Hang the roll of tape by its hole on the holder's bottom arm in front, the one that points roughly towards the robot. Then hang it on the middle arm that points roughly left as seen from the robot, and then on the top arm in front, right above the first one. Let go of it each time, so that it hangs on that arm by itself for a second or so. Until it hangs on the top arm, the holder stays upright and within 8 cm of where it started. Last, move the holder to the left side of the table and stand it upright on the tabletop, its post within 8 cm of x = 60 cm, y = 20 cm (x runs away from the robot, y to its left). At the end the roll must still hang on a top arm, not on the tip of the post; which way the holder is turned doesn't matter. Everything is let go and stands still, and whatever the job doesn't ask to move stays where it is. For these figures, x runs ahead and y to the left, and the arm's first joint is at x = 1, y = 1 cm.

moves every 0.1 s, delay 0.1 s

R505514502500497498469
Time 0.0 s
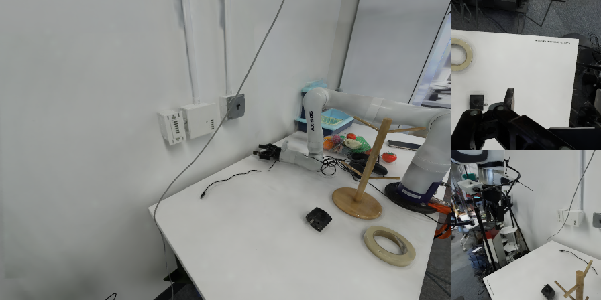C529 R579525311493596475428477434087e660457236

R510528505500494496469
R515541507500491494472
R513535508501492495482
R514537509501491494491
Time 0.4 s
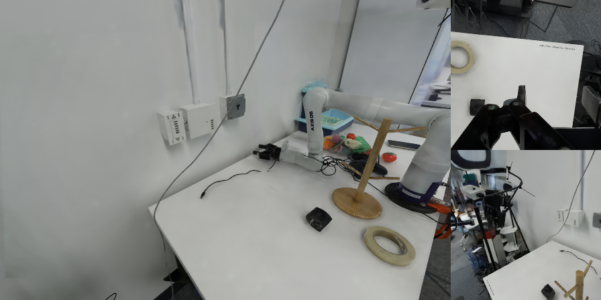C529 R582533311498596473431479431056e659457237

R516538510502489493500
R518543511502487492500
R513533509502490494500
R513535508502489494500
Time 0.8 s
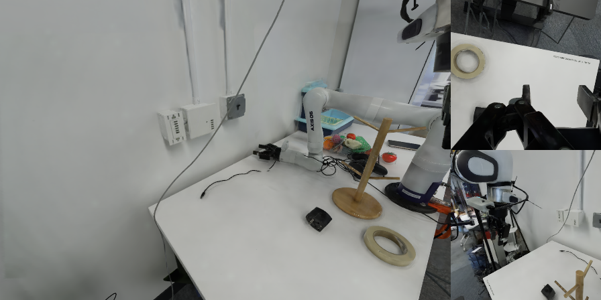C529 R586544314508596473437484424055e656457240

R514537509502487493500
R516540509502485491500
R516544509502484490500
R516547510502483489500
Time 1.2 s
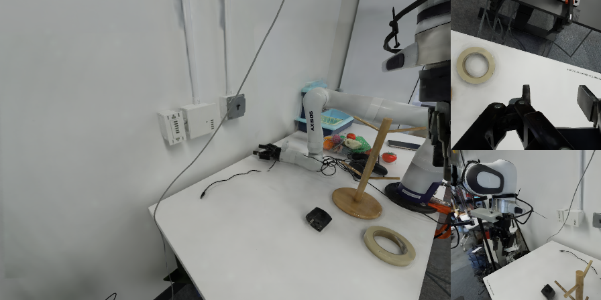C529 R590554316518595475445488417055e652457244

R514543509502484490500
R515543509502483490500
R516543510501482490500
R515538509501483491500
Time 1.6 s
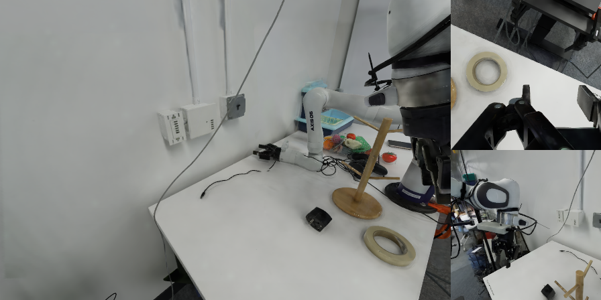C529 R594566318531593478456493410055e647458248

R515540509501483491500
R515541510501483490500
R514538509501484491500
R514540509501483491500
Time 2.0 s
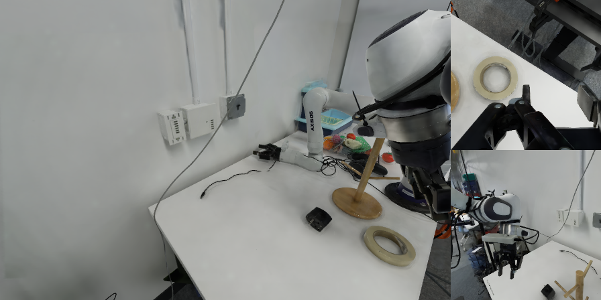C529 R600579320544588484472497404055e642461254

R514541510501483490500
R514539509501484491500
R514541509501484491500
R515542510501483491500
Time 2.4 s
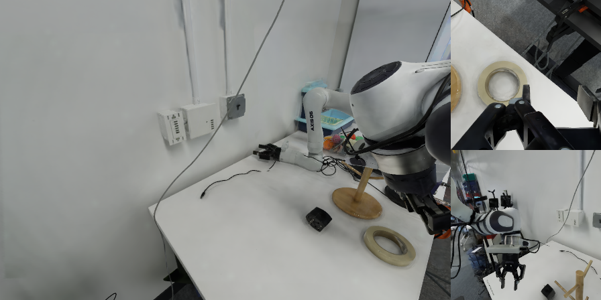C529 R604590322553584491484499401055e636463259

R515542510501483491500
R515544509500484491500
R515545509500485491500
R514543509501486492500
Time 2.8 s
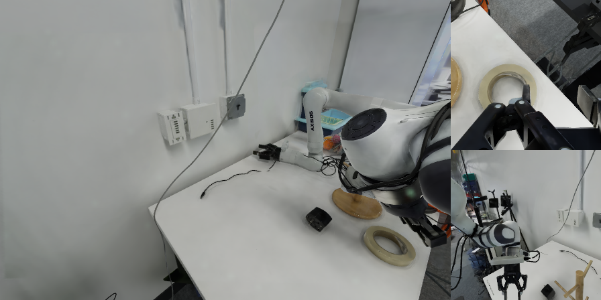C529 R609604325563578501501500400055e629468265

R510533508501489494500
R509528508502492495500
R508522508502493496500
R507519508503494497500
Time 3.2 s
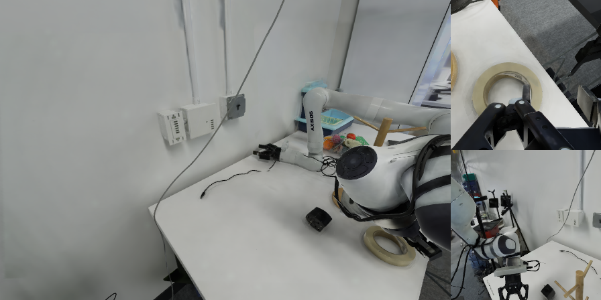C529 R613614326568573506512498401055e624472270

R506517508503495498500
R504515507503496498500
R504512506503497499500
R503510506503497499500
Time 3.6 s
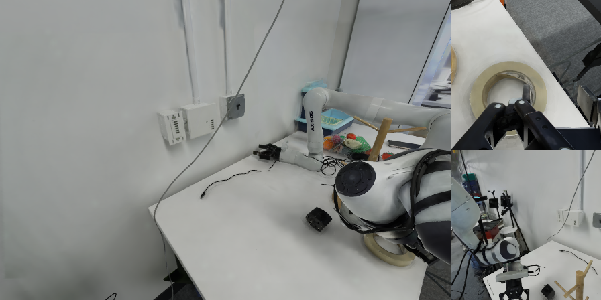C529 R614619327569572509516497401055e622475272

R502509506503498499500
R502509506503498499500
R502509507503498499500
R501507507503498499500
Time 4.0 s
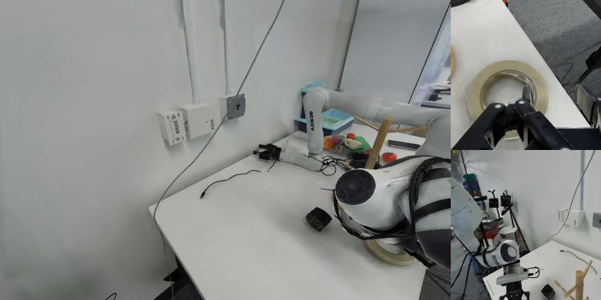C529 R616622327570571510518497402055e620476273

R500504507503498500500
R499502506503499500500
R499500506503499500500
R499499505503499500500
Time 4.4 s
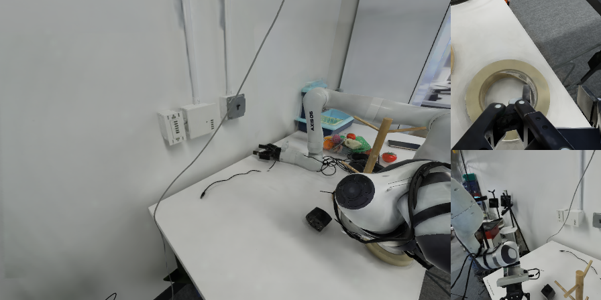C529 R616623327570571511518497402055e619477274

R499499505503499500500
R499500504
R499500502
hold
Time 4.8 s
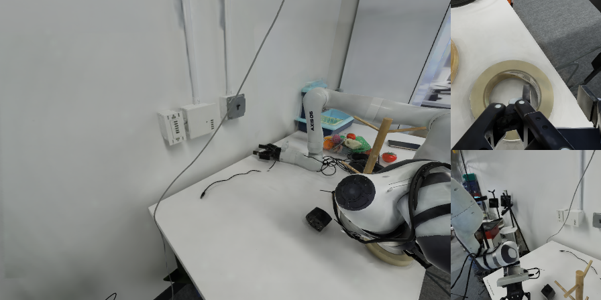C529 R616622328570570513519499402055e619477274

hold
hold
hold
R505514501
R510528503
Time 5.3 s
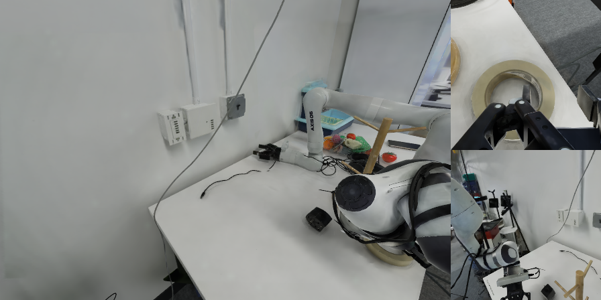C529 R616623329570570513519500402055e619478274

R513534503
R514536502
R511529502
R507522503
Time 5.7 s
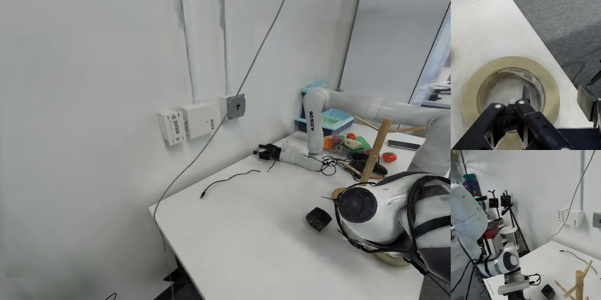C529 R619631329570570514520500402055e616482277

R504515504
R502511504
R501507503500501501460
R501504502500501501460
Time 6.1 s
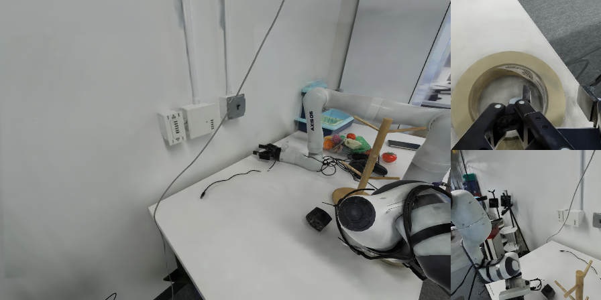C529 R621637329570570514520500402052e614485280

R501502502500501501460
R500500501499501501460
R500500501499501501467
R500500501499501501476
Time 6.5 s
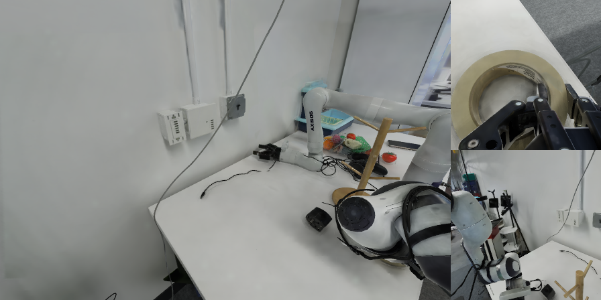C529 R621637330570570514519500402024e614486280

R501500500499501500476
R501500500499501500476
hold
hold
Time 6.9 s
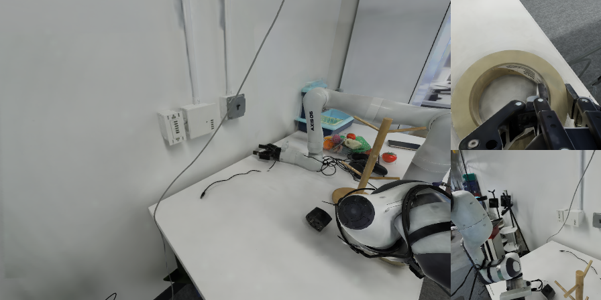C529 R621637330570570513519500402024e614486281

R499500498
R499500498
R501491499503499502490
R503481499506498504490
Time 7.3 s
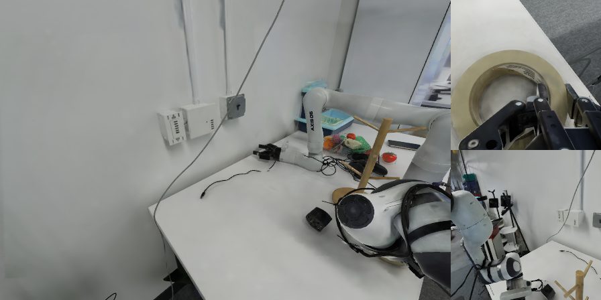C529 R621637330570570513518500402024e615485280

R509470501512497508490
R517459503517496512490
R526455503521496515490
R531455502522496516490
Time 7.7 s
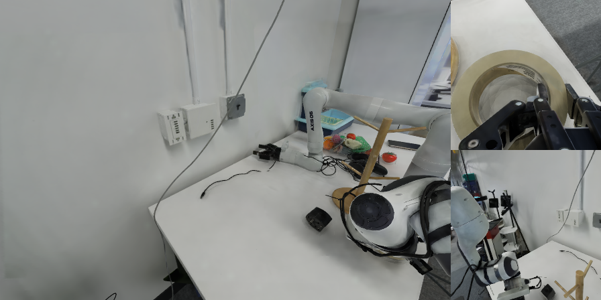C529 R623632334563573525522514404024e620479277

R532459500522496517490
R530464499521497517490
R528469500521497517490
R525471502521497517490
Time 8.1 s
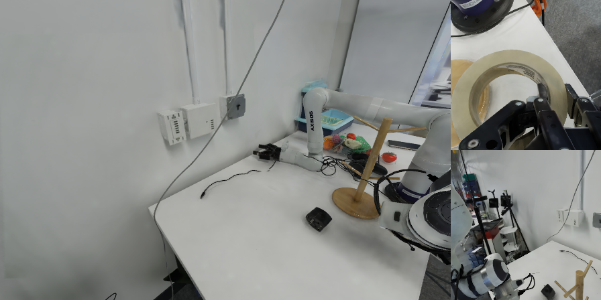C529 R633623338551573545523539411024e630470271

R523472506521496517490
R522473509521497518490
R520473516521497518490
R519472521521497518490
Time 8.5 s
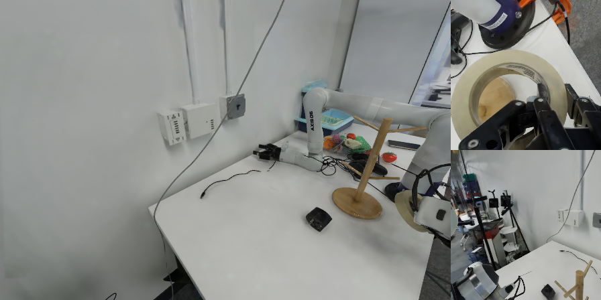C529 R640617343538568563520560423024e637466268

R515474529521497517490
R511476533520497515490
R506481528516498512490
R502487525513499510490
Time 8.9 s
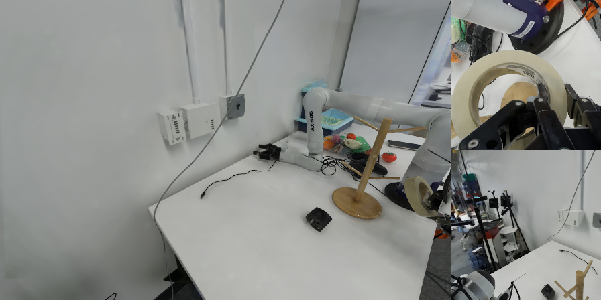C529 R645612352526560576513576436024e641465267

R499491524510499508490
R498495523509499507490
R498498521507499505490
R499499518506499504490
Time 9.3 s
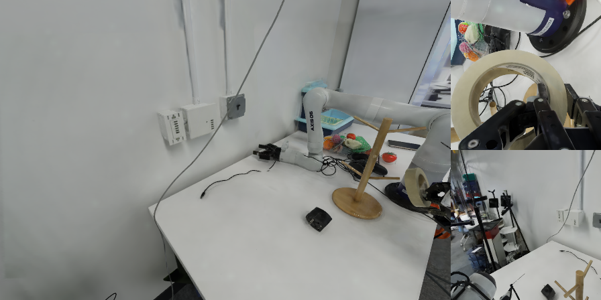C529 R644610357521555581509581442024e641465269

R499500516505499504490
R499499515505499503490
R499499514505499503490
R499499513505499503490
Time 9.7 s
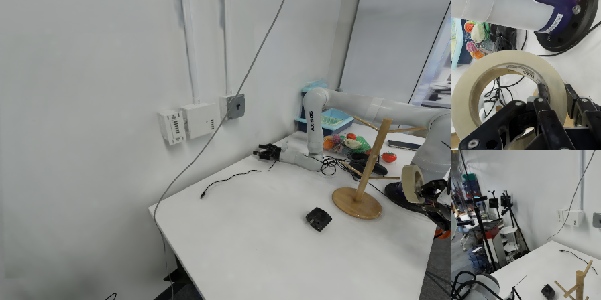C529 R644610362520552583507584445024e639467271

R498499511504499503490
R498499508503499502490
R498498506503499502490
R499497504
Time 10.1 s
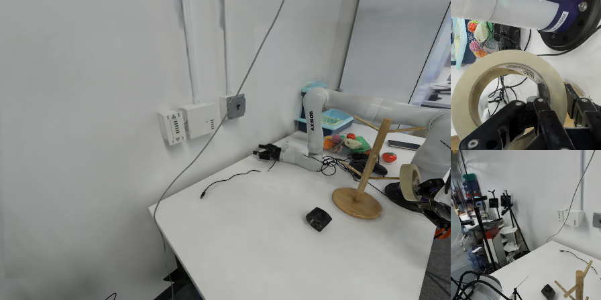C529 R644611364518551584506585447024e638468273

R499497503
R500497502
R499497502
R500498501
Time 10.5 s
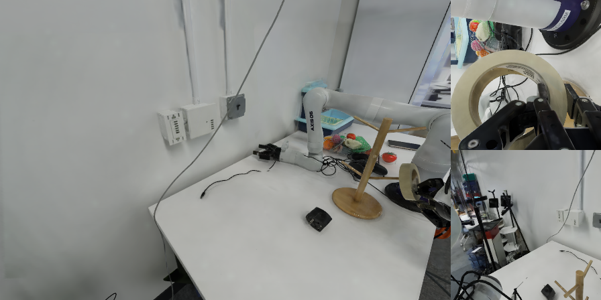C529 R644610365518550585506585448024e638468273

hold
hold
hold
hold
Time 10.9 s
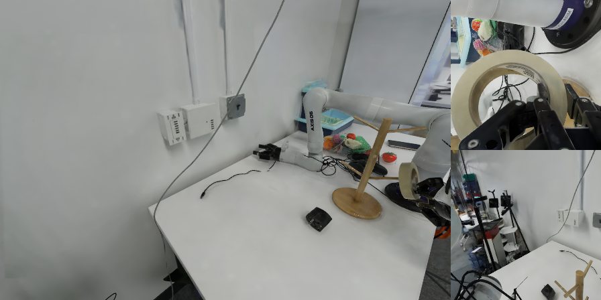C529 R644610365517549585505586449024e637469274

R491508506499501500490
R481517514498501501490
R480517515
R478523517498502501490
R478526517497503501490
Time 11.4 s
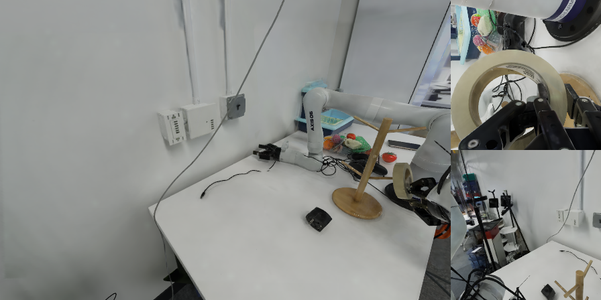C529 R640612368516549586505586450024e635470275

R481526515497504501490
R482525514497503500490
R486523511497503500490
R489520509497503500490
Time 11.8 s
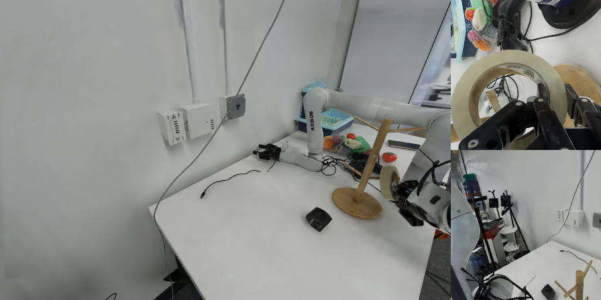C529 R635618372516549586505586450024e630476281

R492517506497502501490
R493515504497502501490
R495511502497502501522
R495508501498502500522
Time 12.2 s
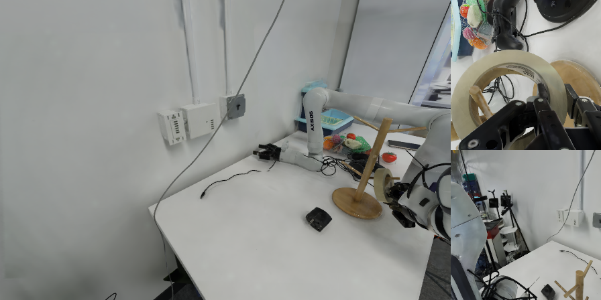C529 R634621373516549585504586449024e628478283

R496506501498502500522
R496504500498502500514
R497504500498502500506
R497505499498502500500
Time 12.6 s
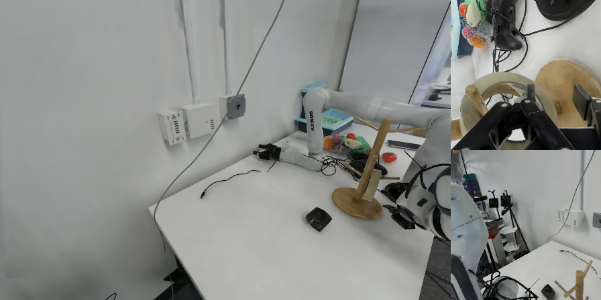C529 R633622374516549585504586449045e627479284

R498505499497502500500
R498504499
R499502500
hold
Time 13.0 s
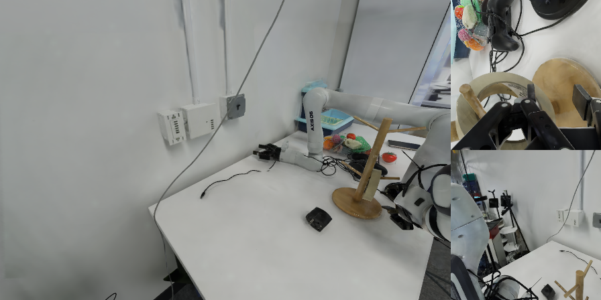C529 R633623374518551584502585448046e627480284

hold
hold
R497493489
R493485478
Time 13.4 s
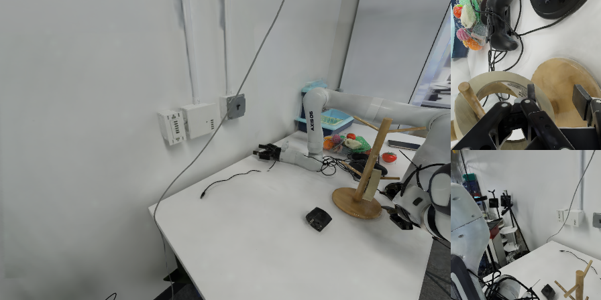C529 R632623374518552584503585447046e627479284

R485476467496503493500
R480467459493505488500
R475461459490506483506
R474459462488506482506
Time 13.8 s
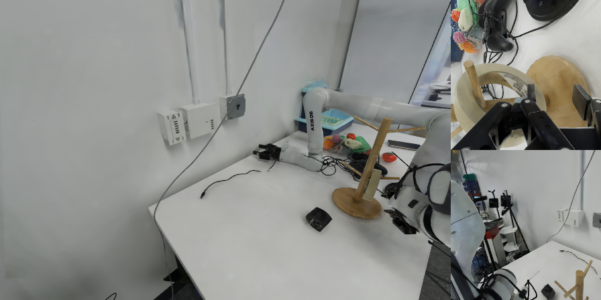C529 R627619366529555579509580441047e626476278

R476462468487507481500
R478466473486507480500
R480474490487508479500
R481480504488507479500
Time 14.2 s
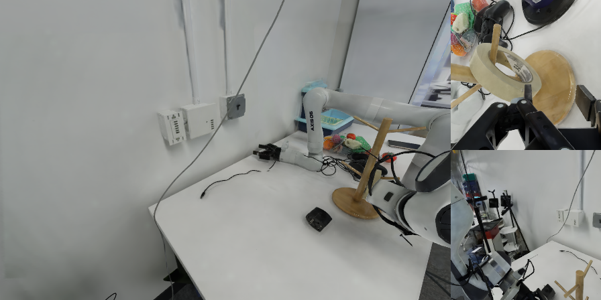C529 R619611358543559568516569430052e626471270

R487488511492505483500
R494497517494504486500
R502504519496504488500
R505507519497504489500
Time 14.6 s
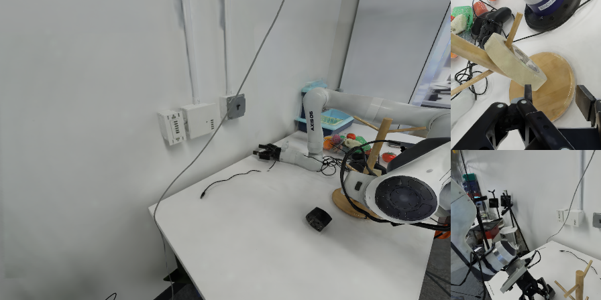C529 R612607360554559560522558422052e623473270

R505507517498504491500
R505505516499503492500
R506503514499503493500
R506502513499503494500
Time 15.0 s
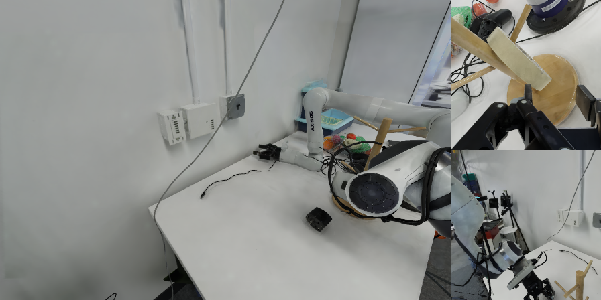C529 R612610364560557556524554419052e619477273

R506501512500503494500
R506501512500503494500
R506500508487491483500
R507499505473478472500
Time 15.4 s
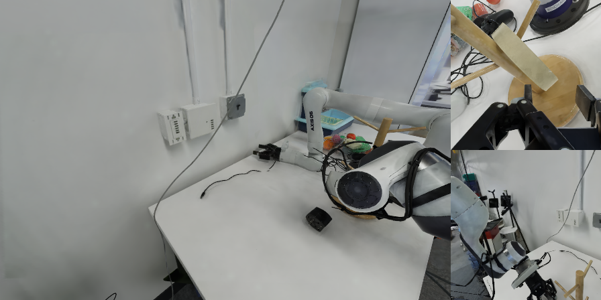C529 R612611367562556555527550418052e617479275

R507498503463469463500
R508497502458465460500
R507496502471475470500
R507496501484486482500
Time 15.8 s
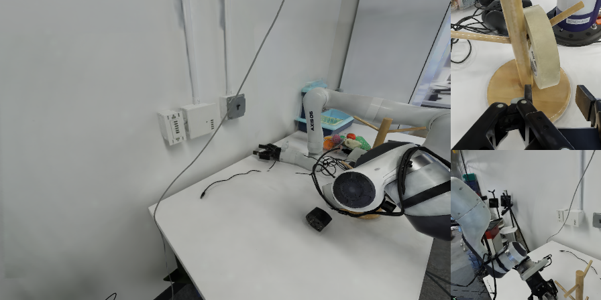C529 R612611368563556554565500424052e617480277

R507496501494495490500
R507496501498498494500
R507496501500500496500
R507496502501501497500
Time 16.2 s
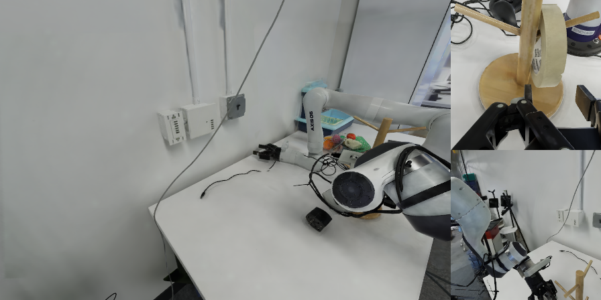C529 R612611368564555554569491428052e617480277

R506497502
R504498502
R502499502
hold
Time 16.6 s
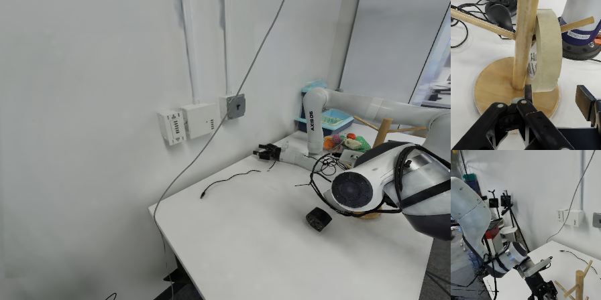C529 R614611368565554553568490427052e618480277

hold
hold
hold
hold
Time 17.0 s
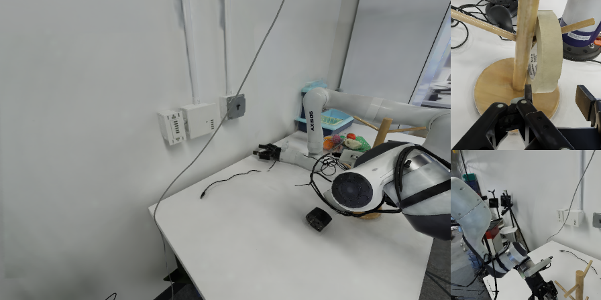C529 R614610368565554554568490427052e618481277

hold
hold
R506505505503495503500
R511511511505489506500
R515515512505487507500
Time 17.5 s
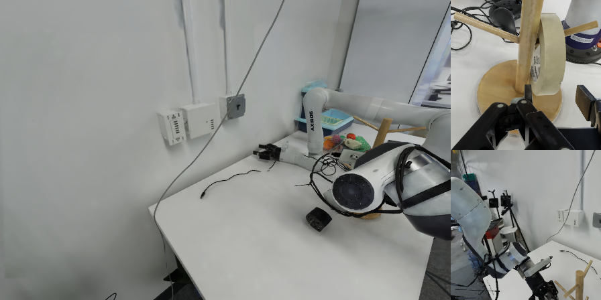C529 R613610370563552557570492429052e618481278

R519518508503489507500
R517515504501494506500
R511512503499497505500
R506508502499499503500
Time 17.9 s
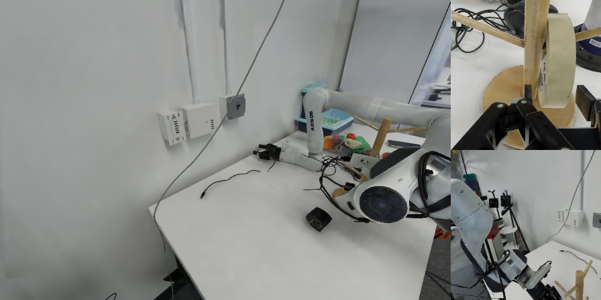C529 R619615375555552566578498437052e619481280

R504507502499499503500
R502505501499499503460
R502505500499499503460
R501504500499500502460
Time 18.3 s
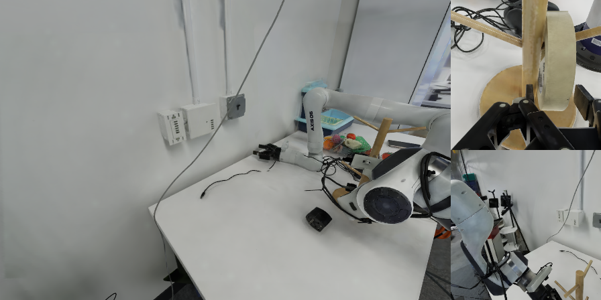C529 R620616375554552566578498438039e620481281

R501503499499500502461
R501503499499500502470
R501503499499500502474
R501503499499500502474
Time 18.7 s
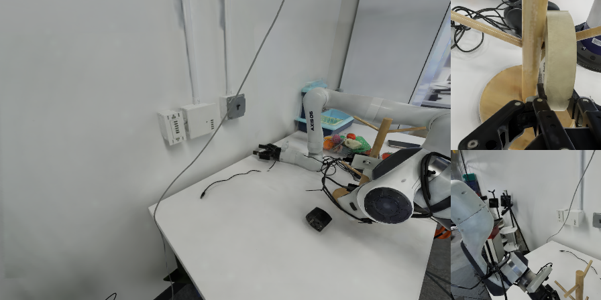C529 R620616375554552566578498438025e620481281

R501503499499500502474
R500502498
R500501498
R500501497
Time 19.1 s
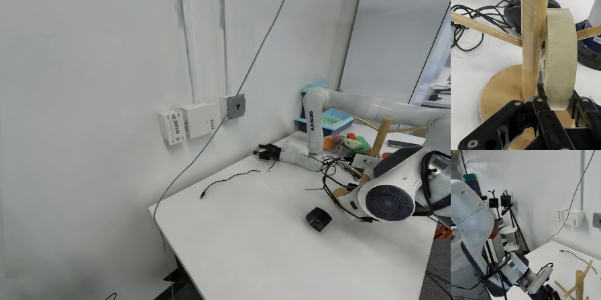C529 R620616376553554566578499438025e620481281

R500501497
R501493496
R502485495
R510476488
R518467481
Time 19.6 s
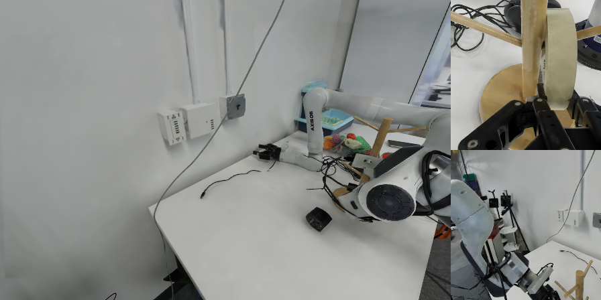C529 R620616375552554566578500438025e620481280

R527457472499505501490
R532450466498510502490
R527448462497517503490
R522448460496522503490
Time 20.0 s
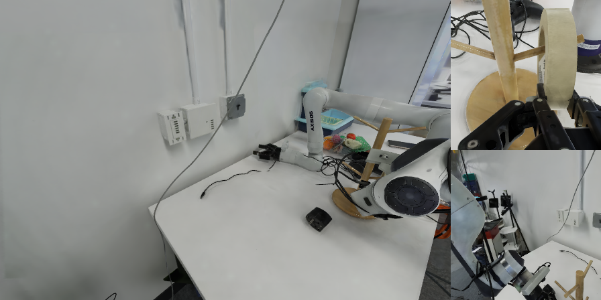C529 R626610369555556562574501433025e625475275

R511450462495524503490
R501454463494525503490
R491459465493525503490
R485462468493525502490
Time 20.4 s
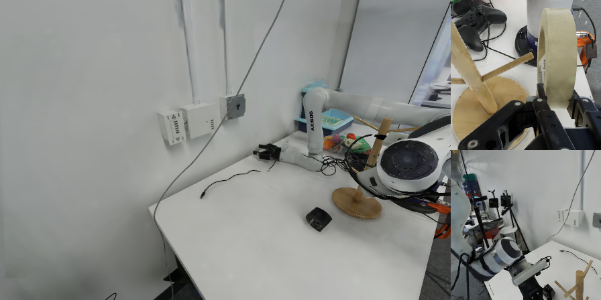C529 R629599360564563545555504417025e632468268

R479465474492525502490
R476468478492525503490
R473470483491525503490
R470472485491526504490
